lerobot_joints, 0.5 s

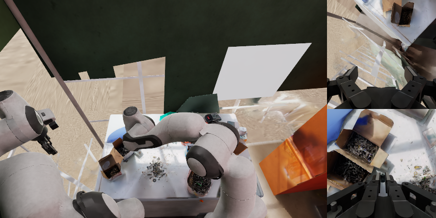R joints 26 25 19 -112 -11 134 18, 441 194 128, -1 1 -100, -21 -98 0, 9. L joints 21 -25 21 -128 9 104 43, 300 549 388, 0 0 -100, -77 -64 0, 85. Camera -90 60 1120, 63 -3 -77, -3 -100 2
{"right_j1.pos": 26.2, "right_j2.pos": 24.7, "right_j3.pos": 19.3, "right_j4.pos": -111.5, "right_j5.pos": -10.6, "right_j6.pos": 134.5, "right_j7.pos": 18.4, "right_grip.pos": 10, "left_j1.pos": 21.5, "left_j2.pos": -25.0, "left_j3.pos": 20.9, "left_j4.pos": -128.1, "left_j5.pos": 8.8, "left_j6.pos": 104.2, "left_j7.pos": 43.4, "left_grip.pos": 100}

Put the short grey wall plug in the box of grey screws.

{"right_j1.pos": 34.3, "right_j2.pos": 36.7, "right_j3.pos": 18.2, "right_j4.pos": -95.5, "right_j5.pos": -14.1, "right_j6.pos": 130.1, "right_j7.pos": 29.0, "right_grip.pos": 1, "left_j1.pos": 21.5, "left_j2.pos": -25.0, "left_j3.pos": 20.9, "left_j4.pos": -128.1, "left_j5.pos": 8.8, "left_j6.pos": 104.2, "left_j7.pos": 43.4, "left_grip.pos": 100}
